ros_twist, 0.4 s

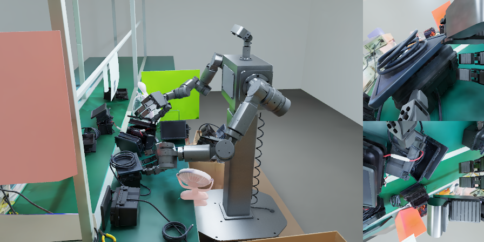R 516 -193 224, 57 -3 -82, -71 -52 -48, 101, tips -59 -38 150, -91 -152 147, -67 -173 144, -6 -90 64. L 551 190 86, 87 26 -43, 21 -96 -16, 76, tips -58 71 137, -73 153 129, -53 184 130, -11 105 33. Camera 529 1772 906, -10 -93 -34, -99 11 0

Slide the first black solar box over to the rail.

right_twist: {linear: {x: -0.030, y: -0.004, z: -0.060}, angular: {x: -0.22, y: 0.04, z: 0.17}}
right_gripper: {position: 0.102}
right_thumb: {thumb_x: 0.000, thumb_y: 0.000, thumb_z: 0.000}
right_index: {index_x: 0.000, index_y: 0.000, index_z: 0.000}
right_middle: {middle_x: 0.000, middle_y: 0.000, middle_z: 0.000}
right_ring: {ring_x: 0.000, ring_y: 0.000, ring_z: 0.000}
left_twist: {linear: {x: 0.000, y: 0.000, z: 0.000}, angular: {x: 0.00, y: 0.00, z: 0.00}}
left_gripper: {position: 0.077}
left_thumb: {thumb_x: 0.000, thumb_y: 0.000, thumb_z: 0.000}
left_index: {index_x: 0.000, index_y: 0.000, index_z: 0.000}
left_middle: {middle_x: 0.000, middle_y: 0.000, middle_z: 0.000}
left_ring: {ring_x: 0.000, ring_y: 0.000, ring_z: 0.000}
